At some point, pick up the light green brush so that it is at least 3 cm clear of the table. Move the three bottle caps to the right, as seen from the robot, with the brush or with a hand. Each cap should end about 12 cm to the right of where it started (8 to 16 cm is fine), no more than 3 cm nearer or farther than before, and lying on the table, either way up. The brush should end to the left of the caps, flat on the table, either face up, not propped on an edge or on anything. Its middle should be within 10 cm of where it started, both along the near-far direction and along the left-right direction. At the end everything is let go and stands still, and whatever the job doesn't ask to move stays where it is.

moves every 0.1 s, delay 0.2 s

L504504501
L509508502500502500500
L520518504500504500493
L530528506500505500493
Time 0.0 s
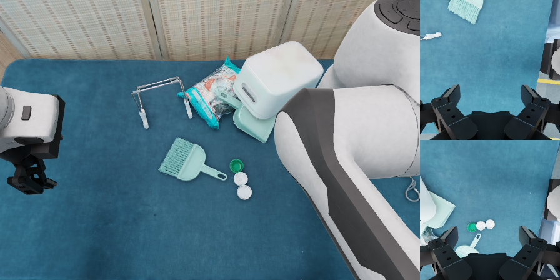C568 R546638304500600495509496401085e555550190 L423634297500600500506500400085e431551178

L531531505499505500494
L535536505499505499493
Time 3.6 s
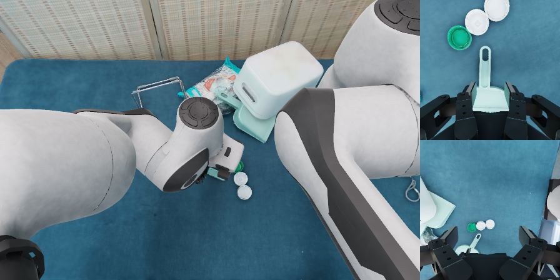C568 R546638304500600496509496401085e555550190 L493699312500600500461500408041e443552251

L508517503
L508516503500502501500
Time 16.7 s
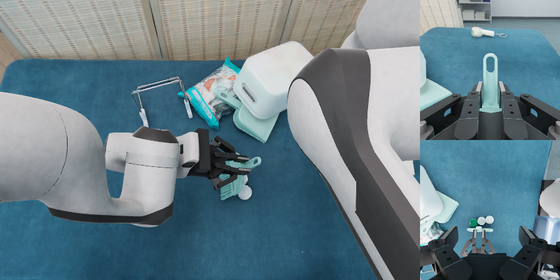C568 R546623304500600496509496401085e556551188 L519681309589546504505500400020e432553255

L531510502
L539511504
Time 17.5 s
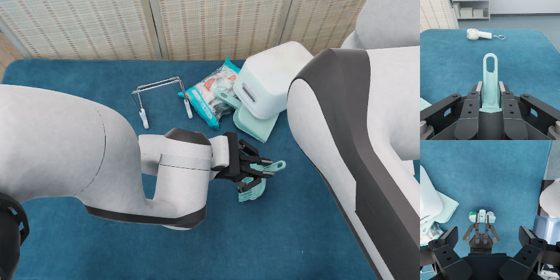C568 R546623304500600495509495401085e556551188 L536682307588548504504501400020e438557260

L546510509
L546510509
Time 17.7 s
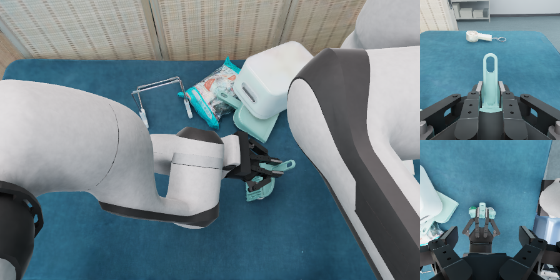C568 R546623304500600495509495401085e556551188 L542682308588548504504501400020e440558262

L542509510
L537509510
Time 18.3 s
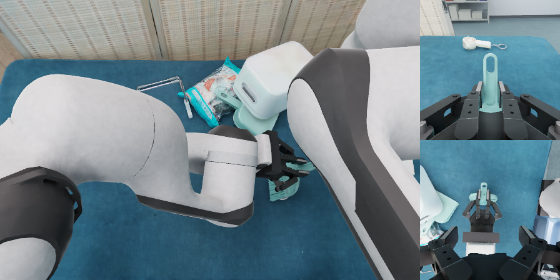C568 R546623304500600495509495401085e556551188 L556682308588547503503501400020e445563266

L506483511
L505471510
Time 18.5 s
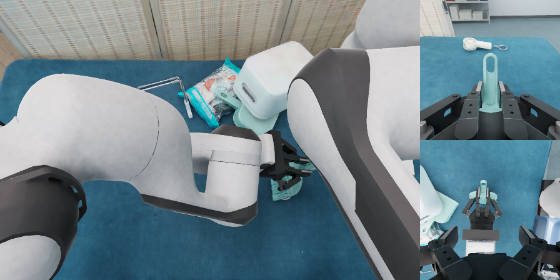C568 R546623304500600495509495401085e556551188 L557681308588547504504501400020e446563267

L499469508498500505490
L491471507499503510490
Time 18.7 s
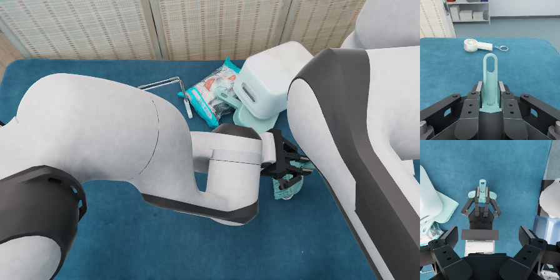C568 R546623304500600495509495401085e556551188 L558680309588547504504501400020e446563266

L478479507499506517490
L467487507500507521490
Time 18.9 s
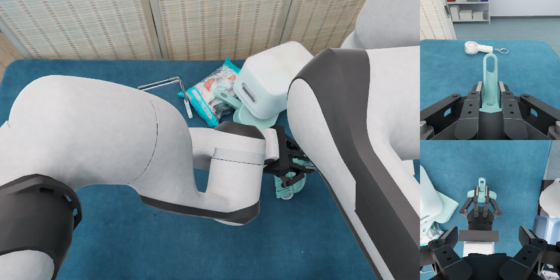C568 R546623304500600495509495401085e556551188 L558676309587550502502501400020e446560263

L456496505501508524490
L449503504502508525490
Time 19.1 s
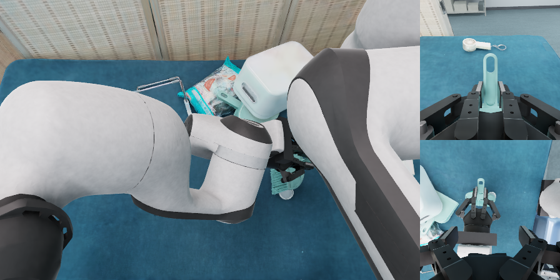C568 R546623304500600495509495401085e556551188 L554673311579561497495501400020e445557258

L444508503502508525490
L443511503503508524490
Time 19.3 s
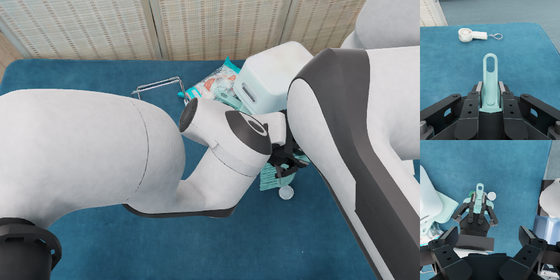C568 R546623304500600495509495401085e556551188 L549673311573568494491501400020e445555255

L457509500501506518490
L459511499502506518490
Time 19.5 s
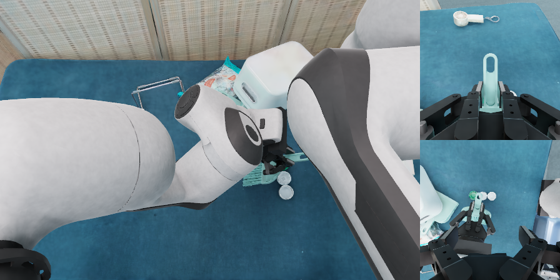C568 R546623304500600495509495401085e556551188 L539675312562578492485502401020e444553251

L458514498502506519490
L464513498502505517490
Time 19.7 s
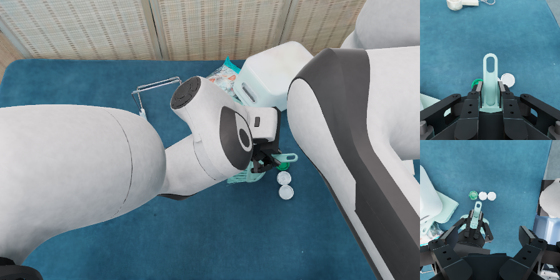C568 R546623304500600495509495401085e556551188 L535676312556582491483502402020e444552249

L462516499503506517490
L460519500504507518490
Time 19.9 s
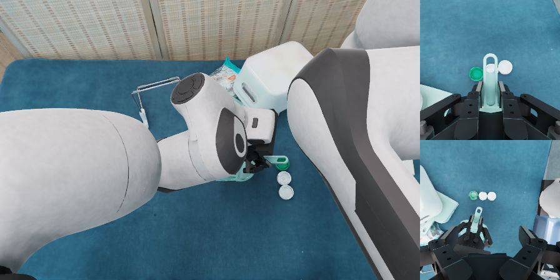C568 R546623304500600495509495401085e556551188 L529679312548587491479501402020e444551248

L465518500503505516490
L465522500504505517490
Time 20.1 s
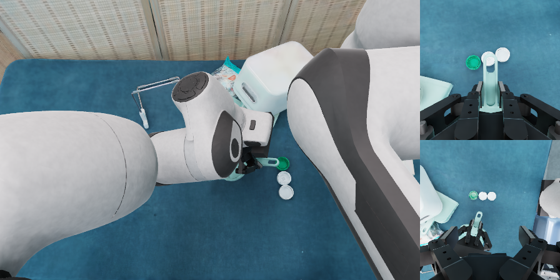C568 R546623304500600495509495401085e556551188 L524681312540591491474502403020e444551247

L464526500505506518490
L471523500505505516490
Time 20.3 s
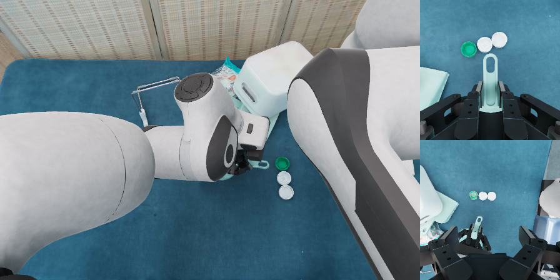C568 R546623304500600495509495401085e556551188 L518685312532594491471501404020e445551247

L476527501505505515490
L482529502505505514490
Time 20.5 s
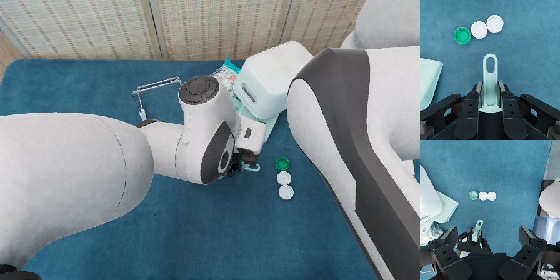C568 R546623305500600495509495401085e556551188 L513688311523597492467500406020e445551247

L486530503505504512490
L490531503505503510490
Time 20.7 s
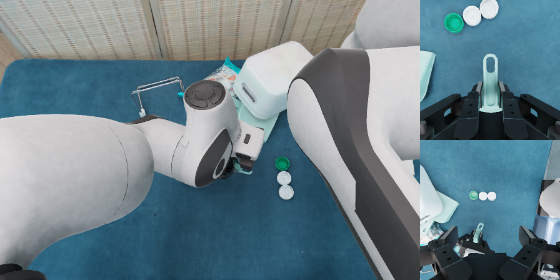C568 R546623305500600495509495401085e556551188 L509690311515599494464500407020e446551248

L495525504503502506490
L498523504503501505490
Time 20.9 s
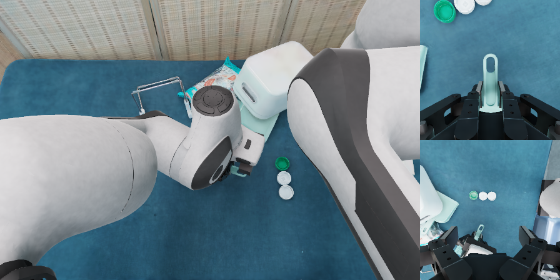C568 R546623305500600495509495401085e556551188 L507694311508600496461500408020e448552249

L500521505502501504490
L501520506503500503490
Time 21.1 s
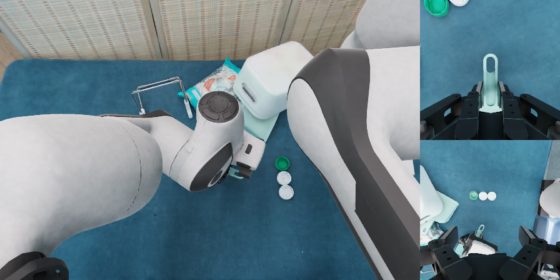C568 R546623305500600495509495401085e556551188 L506696310505600497460499409020e448553250

L502520506503500503490
L503520507502500503490
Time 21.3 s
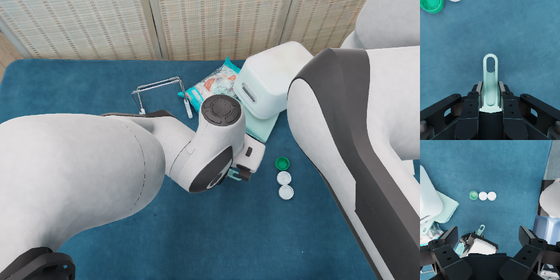C568 R546623305500600495509495401085e556551188 L506697310504600497459499409020e449554250

L502520507502500503490
L503520507502500502490
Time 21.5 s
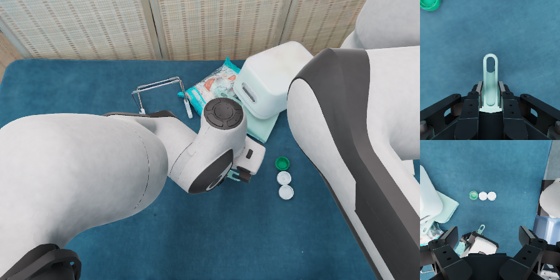C568 R546623305500600495509495401085e556551188 L505699310502600498458499409020e450554251

L504517508
L505514508
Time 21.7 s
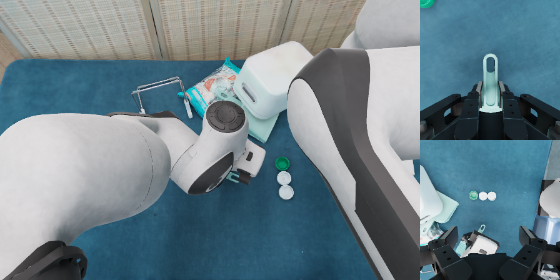C568 R546623305500600495509495401085e556551188 L505700310501600499458499409020e451555251

L505512509
L506510509
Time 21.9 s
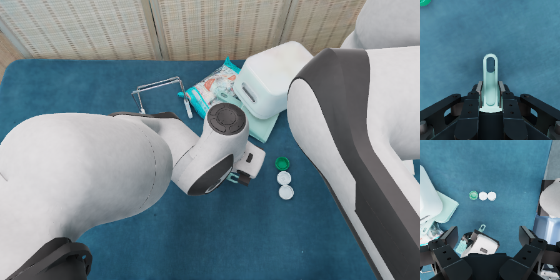C568 R546623305500600495509495401085e556551188 L505702310500600499457499410020e451555252

L505509508
L505507505
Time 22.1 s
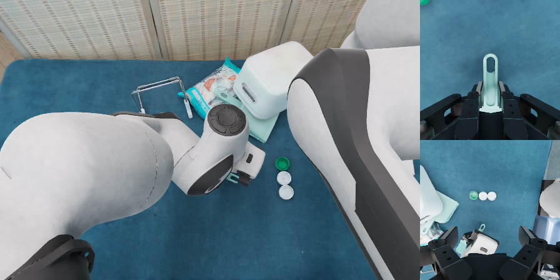C568 R546623305500600495509495401085e556551188 L505702310500600500458500409020e451556253

L503504503
hold
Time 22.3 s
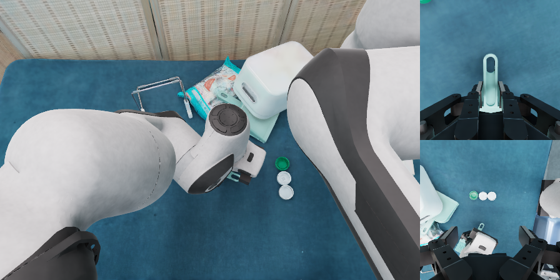C568 R546623305500600495509495401085e556551188 L506704312500600500458500409020e452557255

hold
L499497499
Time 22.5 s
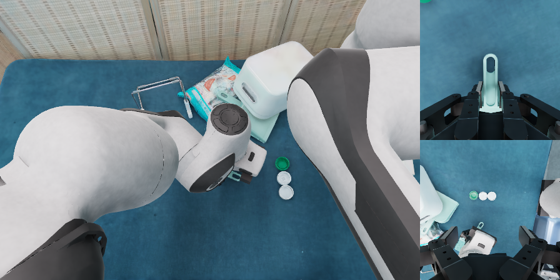C568 R546623305500600495509495401085e556551188 L506705312500600500458500409020e453558255

L498497499
L498497499
